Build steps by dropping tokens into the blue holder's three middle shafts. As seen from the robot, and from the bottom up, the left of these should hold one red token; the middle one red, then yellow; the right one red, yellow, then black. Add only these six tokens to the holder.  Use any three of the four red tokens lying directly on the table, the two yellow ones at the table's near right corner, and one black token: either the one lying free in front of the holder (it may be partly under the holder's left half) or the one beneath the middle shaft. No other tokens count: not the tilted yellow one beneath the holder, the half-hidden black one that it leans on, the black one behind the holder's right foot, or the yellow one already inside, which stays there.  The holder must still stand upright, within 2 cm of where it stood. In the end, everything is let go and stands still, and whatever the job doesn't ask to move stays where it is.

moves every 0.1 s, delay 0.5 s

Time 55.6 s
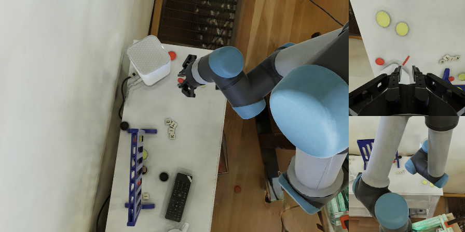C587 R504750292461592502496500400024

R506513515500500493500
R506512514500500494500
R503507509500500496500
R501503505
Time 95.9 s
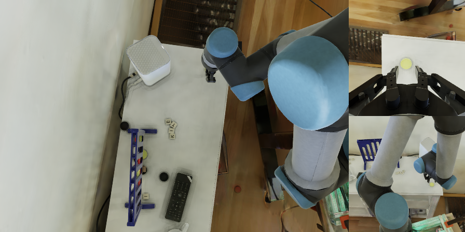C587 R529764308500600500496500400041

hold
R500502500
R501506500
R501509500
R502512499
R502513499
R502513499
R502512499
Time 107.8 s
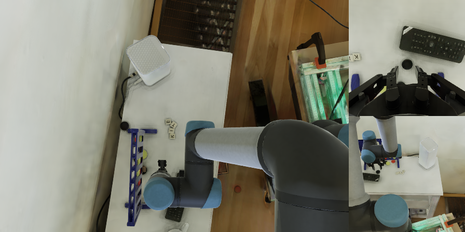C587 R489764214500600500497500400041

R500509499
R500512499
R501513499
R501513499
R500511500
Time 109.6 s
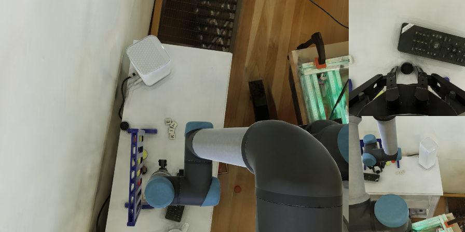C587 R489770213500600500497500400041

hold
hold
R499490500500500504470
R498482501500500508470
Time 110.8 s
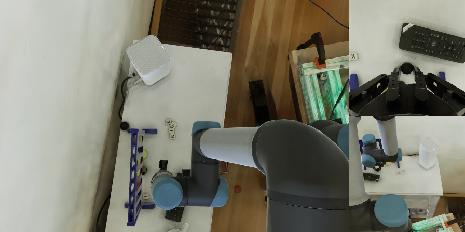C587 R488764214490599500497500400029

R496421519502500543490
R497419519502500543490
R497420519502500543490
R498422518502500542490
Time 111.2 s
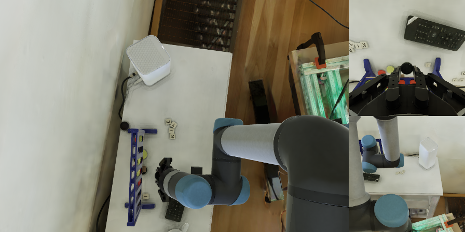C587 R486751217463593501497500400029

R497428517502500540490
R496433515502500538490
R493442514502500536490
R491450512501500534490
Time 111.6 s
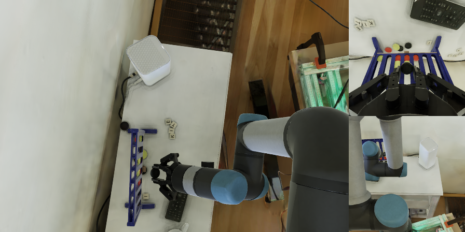C587 R485732221433574502497500400029

R487460511501500532490
R484468509501500530490
R480478508501500528490
R477487507501500525490
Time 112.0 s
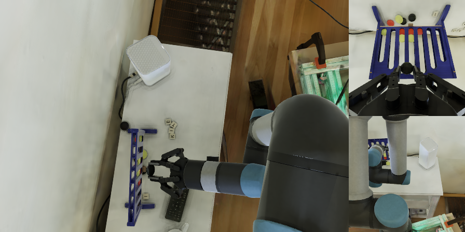C587 R483714225412547503497500400029

R477496505501500521490
R478504504500500516490
R484506503500500511490
R488507502500500507490
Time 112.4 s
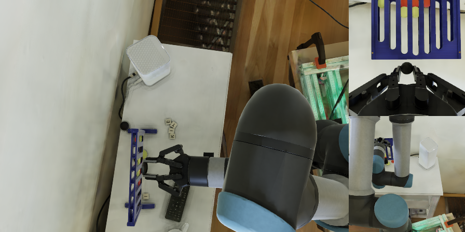C587 R480703228402522503497500400029

R493506501500500504490
R496504501
R498503500
R499502500
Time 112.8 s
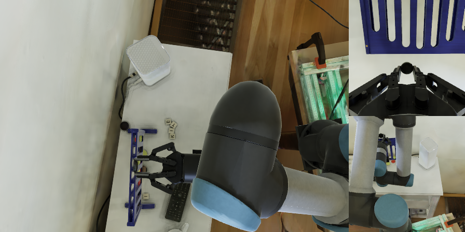C587 R475701229400503503497500400029

R500502500
R500502500
hold
hold
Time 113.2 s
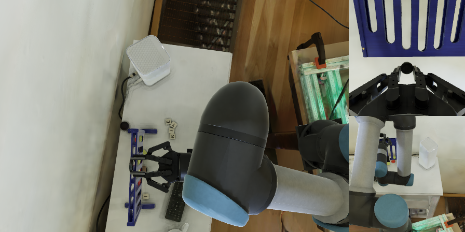C587 R472702230400499503497500400029

hold
R501503500
R501505500
R501507500
R501509500
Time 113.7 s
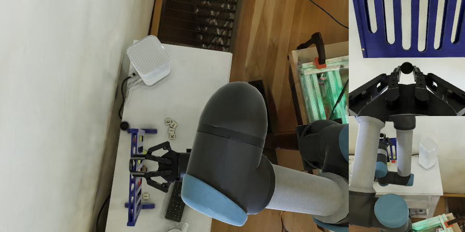C587 R472703230400499503497500400029

R501509500
R501508500
R500507500
R500506500
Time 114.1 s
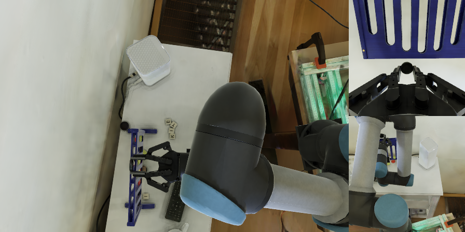C587 R472703230400499503497500400029

R500505501
R500504500
R500503500
hold
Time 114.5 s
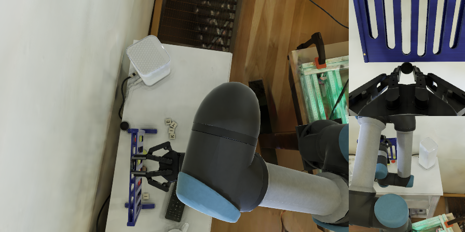C587 R473706229400499503497500400029

hold
hold
R500500500500500500514
R500499500500500500511
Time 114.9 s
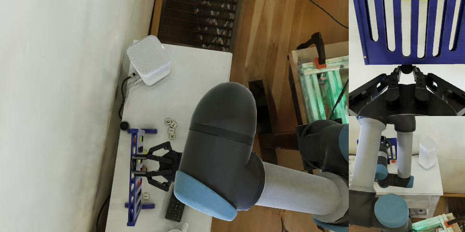C587 R473707229400499503497500400029

R500499500500500500511
R500499500500500500511
R500499500500500500511
hold
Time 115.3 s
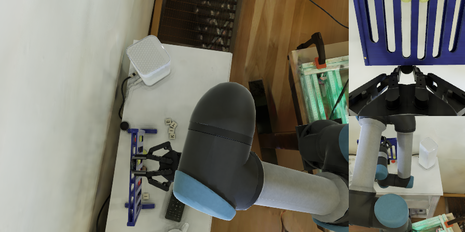C587 R473707229400499503497500400029

hold
hold
hold
hold
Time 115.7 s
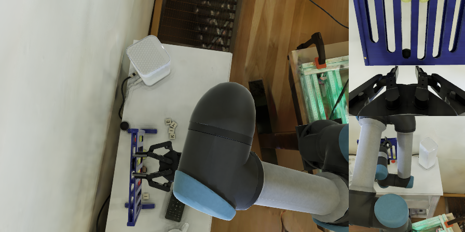C587 R473707229400499503497500400041

hold
hold
R504496500
R507493500
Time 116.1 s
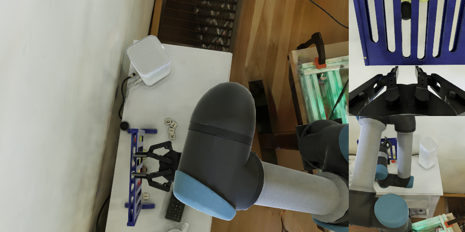C587 R473707229400499503497500400040

R513492499500500496500
R518493498500500492500
R523496496500500486500
R526499494500500482500
R529501493499500479500
R532501492499500477500
R530502492499500478500
R528502492500500479500
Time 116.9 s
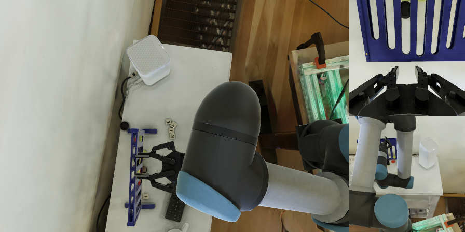C587 R475705229400502503497500400040

R524502494500500482500
R520502495500500485500
R515501496500500489500
R511501497500500493500
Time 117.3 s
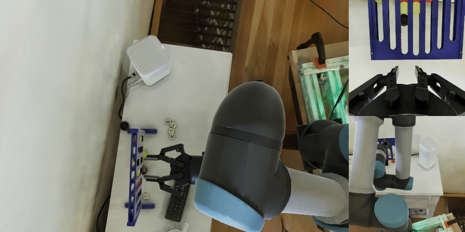C587 R482705228402518503497500400040

R507501498500500496500
R504501499
R502501500
hold
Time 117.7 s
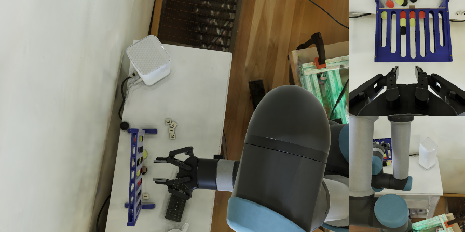C587 R488705226406533503497500400040

hold
hold
hold
hold
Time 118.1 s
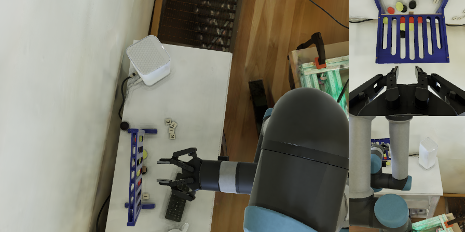C587 R490706225407537503497500400040

hold
hold
hold
hold
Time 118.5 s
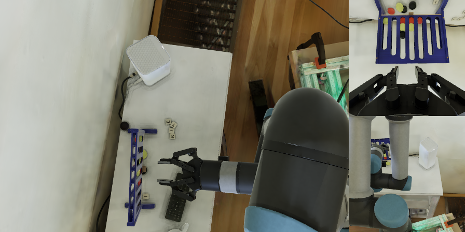C587 R490706225407537503497500400040

hold
hold
hold
hold
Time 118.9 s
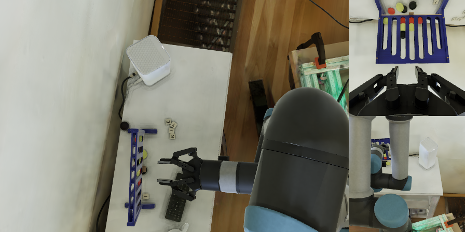C587 R490706225407537503497500400040

done
